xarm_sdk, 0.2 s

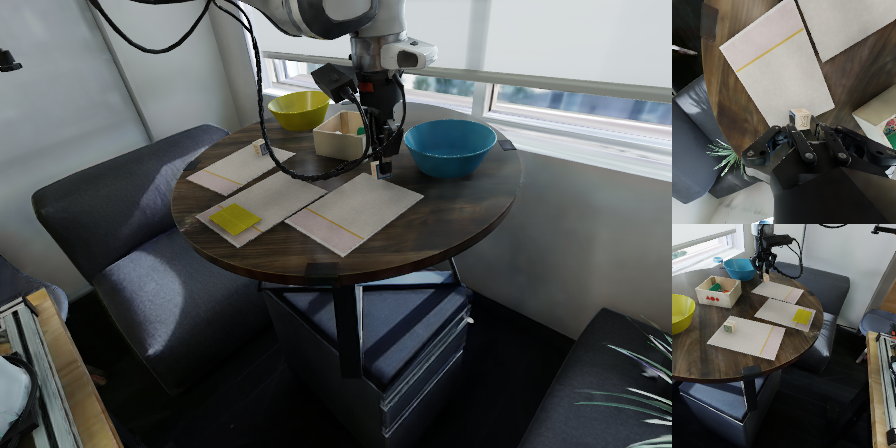R 688 -187 62, -4 -3 -100, 48 87 -4, 32. Camera 232 -584 382, 51 62 -60, 71 -69 -11
arm.set_servo_cartesian([687.9, -187.1, 61.6, -177.5, -1.5, 151.1])
arm.set_gripper_position(307)

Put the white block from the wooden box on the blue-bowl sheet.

arm.set_servo_cartesian([684.4, -186.8, 49.1, -178.0, -0.4, 151.9])
arm.set_gripper_position(0)
